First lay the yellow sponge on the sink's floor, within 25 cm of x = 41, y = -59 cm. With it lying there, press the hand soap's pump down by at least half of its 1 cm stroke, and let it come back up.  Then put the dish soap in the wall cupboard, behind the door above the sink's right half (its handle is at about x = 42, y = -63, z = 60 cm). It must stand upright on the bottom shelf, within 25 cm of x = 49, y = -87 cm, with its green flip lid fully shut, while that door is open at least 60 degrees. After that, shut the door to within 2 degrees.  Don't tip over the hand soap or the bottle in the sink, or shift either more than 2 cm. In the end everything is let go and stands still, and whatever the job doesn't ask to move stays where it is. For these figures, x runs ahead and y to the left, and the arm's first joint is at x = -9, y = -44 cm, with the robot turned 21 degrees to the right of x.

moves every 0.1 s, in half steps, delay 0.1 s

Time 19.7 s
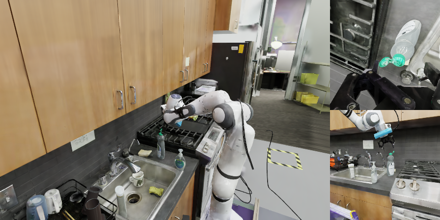C520 R501657571476589539476534409078e583577451

R491470513504494502500
R493472510
R494472508
R494472508
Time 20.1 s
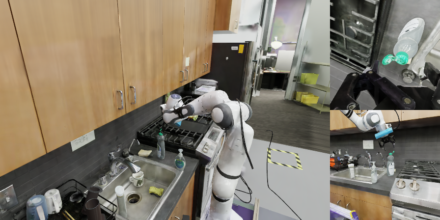C520 R500656572476588540477535409078e582577452

R495476506
R496484503
R499494497
R500500496
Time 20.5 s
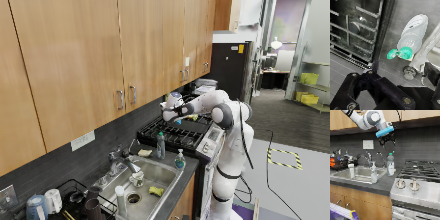C520 R499653574474587541478536409078e582577452

R503504495
R502502496
hold
hold
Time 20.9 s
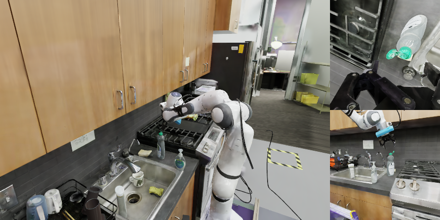C520 R499653573475588540478535409078e582577452

hold
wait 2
R497504501500504500500
R497508501500510500500
R493516505499522502500
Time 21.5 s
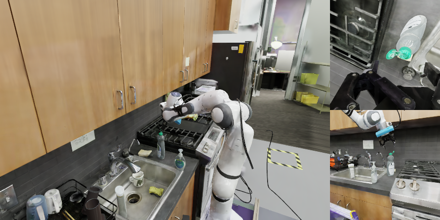C520 R499653573475588540478535409078e581577452

R489524508500532500500
R486534513501536498500
R486542522504538497500
R490550531504528497500
